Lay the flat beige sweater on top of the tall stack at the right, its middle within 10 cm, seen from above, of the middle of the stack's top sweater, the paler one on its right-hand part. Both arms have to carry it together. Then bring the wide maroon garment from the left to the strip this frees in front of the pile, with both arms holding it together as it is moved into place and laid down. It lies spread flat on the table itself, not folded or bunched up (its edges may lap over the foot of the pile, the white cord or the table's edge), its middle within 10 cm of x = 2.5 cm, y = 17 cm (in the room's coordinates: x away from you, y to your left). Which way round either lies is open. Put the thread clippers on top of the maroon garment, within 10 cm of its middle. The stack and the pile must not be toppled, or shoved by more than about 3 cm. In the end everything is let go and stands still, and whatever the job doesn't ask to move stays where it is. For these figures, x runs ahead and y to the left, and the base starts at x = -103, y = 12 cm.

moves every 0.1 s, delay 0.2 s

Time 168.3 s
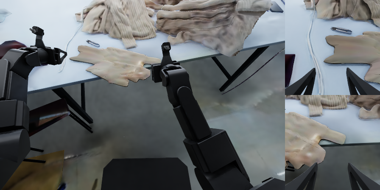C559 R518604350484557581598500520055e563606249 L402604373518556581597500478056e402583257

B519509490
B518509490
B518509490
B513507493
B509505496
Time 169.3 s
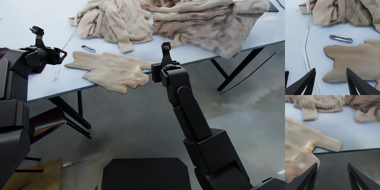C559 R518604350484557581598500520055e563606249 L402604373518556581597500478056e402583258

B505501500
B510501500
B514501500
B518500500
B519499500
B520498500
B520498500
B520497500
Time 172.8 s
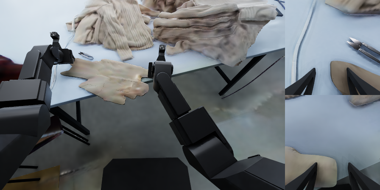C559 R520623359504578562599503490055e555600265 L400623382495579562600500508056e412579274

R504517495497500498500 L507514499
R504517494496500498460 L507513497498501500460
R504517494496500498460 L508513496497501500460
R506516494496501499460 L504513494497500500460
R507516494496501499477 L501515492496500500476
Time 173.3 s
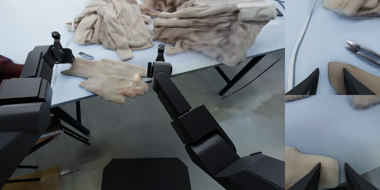C559 R520623361505577564600501491016e557599267 L401623384496577564600499507018e412578276

R502516493496500499491 L504515492496501500489
R501514493496500499491 L504514493497500500489
R501512493497500499491 L504513493497500500489
R501511494497500500491 L505513494
R501511494497500500491 L505512494
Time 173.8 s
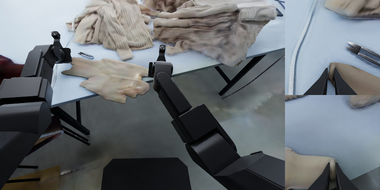C559 R521624361506577563600501490009e558599267 L400623383495577563600500508011e413578275

R501510494497500500491 L505513494
R501510494 L505513494
R501510494 L505513494
R501510494 L505513494
R501510494 L505513494
R501510494 L505513494
R500500490 L507503490
R499491486 L509494486
R497482486 L510486485
R494476488 L511478490502502499490
R492469491504499500491e508497505 L511471494504502499490
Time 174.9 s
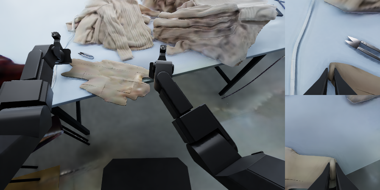C559 R522622356507581558599499490009e559599267 L401622377494581558600501509011e413581272

R491465493505499500491e508495508 L510464496505501499490
R492474497504497499491 L506472500504501500490
R498482503504499500491 L503481504505500500490
R500488505503500500491 L500486506504500499490
R500489505503500500491 L500487505503500499490
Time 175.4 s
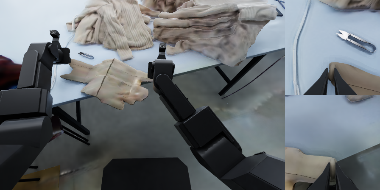C559 R520616352506581558600499490009e561599266 L405617374496581558600501506011e413584268

R500489505504500500491 L499487505503499500490
R500489505504500500491 L499487505504499500490
R500491504 L500489505503500500490
R501494503 L500493503
R501497501 L500497502
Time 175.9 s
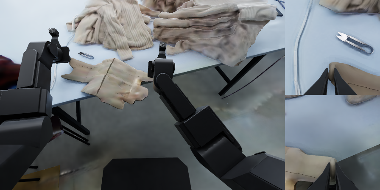C559 R519614353506580560600500491009e561599267 L405615375496580560600500506011e413584268

L500498501
hold
hold
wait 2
R499480502504500499491 L501478502505501500490
R498460503508499499491 L502457503509503500490
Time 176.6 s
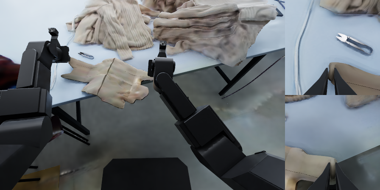C559 R520614353506580560600499491009e561598268 L405615375496580560600500506011e413584268

R494445506511498500491 L502443503512503500490
R494441506512499500491 L498443502512503501490
R495445505512499500491 L495444501512503502490
R495446504511498500491 L491444500511502502490
R501448505511498500491 L495442501511502502491
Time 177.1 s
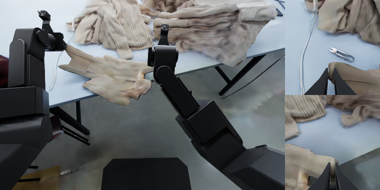C559 R519589355508567573600499491009e562594274 L409590377502567574600498499010e412584268

R507447508511498500492 L500440502512502502491
R519452509509498500492 L510443501511500502491
R526452511507497500492 L516449500508499502491
R536455513506497501492 L529451501507500501491
R541454515507498501492e525486510 L541453503507501500491
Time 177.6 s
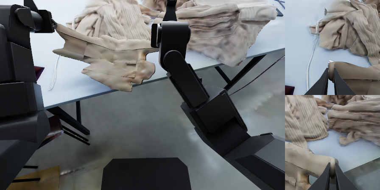C559 R524566359503557582600499497008e568588281 L413566377501556583600500499010e414582272

R543456514506498501492e525486508 L545455502508501500491
R541457513505498503492 L545457501507501501491
R544455514507498501492 L543457500507501501491
R545455514507498501492 L543454501507501501491
R545457513506498501492 L543455501507501501491
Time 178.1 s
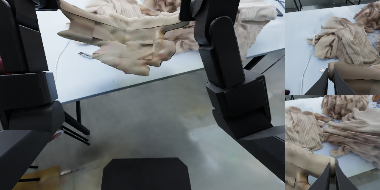C559 R543546366497549587600500503008e582579286 L431546378500548588600499500009e423579281

R544456514506498501492 L544456501507501500491e517483524
R545457515506499501492 L543458500506501500491e517481523
R545460515505499501492e535469503 L542458500506501503491
R546461515504498501492e536467501 L544457500506501501491
R548459515504499500492 L546459500506502501492
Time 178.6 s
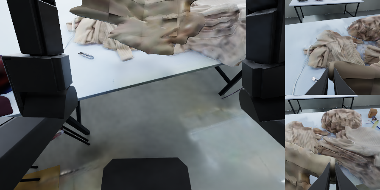C559 R559527372490540591599501510008e596568289 L448528378498539592600499502009e432573291

R547459516505499502492 L544458500506501501492
R545460516505498502492 L542460500505501501492
R532478510e518479498 L528476501503501501492
R518492505500502502492e510489498 L512495502
R503503502 L500507504
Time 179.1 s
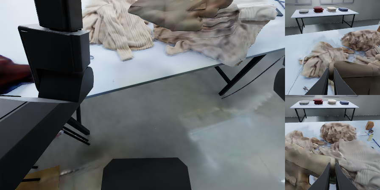C559 R578508378487531594599499514008e607556290 L467507377500529596600499501009e443564300

R498503502 L499509504
R499503502 L499509503
R499503501 L500508503
R499502501 L500507503
R499502501 L500504502
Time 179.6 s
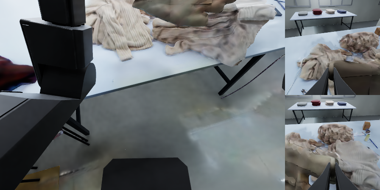C559 R579509379487532594599499514008e610554289 L467508378499530595600499501009e445562302

R499502501
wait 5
B505496500
B509492499
B512489498
B515486497
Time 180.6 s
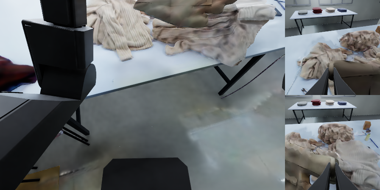C559 R579509379487532594599499514008e610554290 L467508378499531595600500501009e445563302

B515485497
B515485497
B515485497
B515485497
B515485497
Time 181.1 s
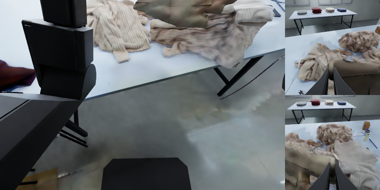C559 R579509379487532594599499514008e610554289 L467509378499531595600500501009e445563301

B516485497
B516485497
B516485497
B515485497
B515485498
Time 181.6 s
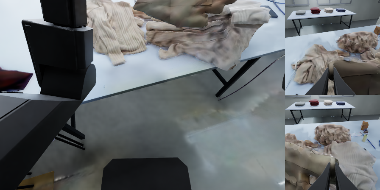C559 R579509379487532594599499514008e610554289 L467509378499531595600500501009e445563301

B515485497
B515485497
B515485497
B515485497
B516485497
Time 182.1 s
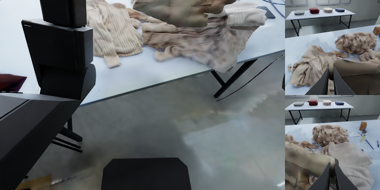C559 R579509379487532594599499514008e610554289 L467509378499531595600500501009e445563301

B516485497
B516485497
B515485497
B515485497
B515485497
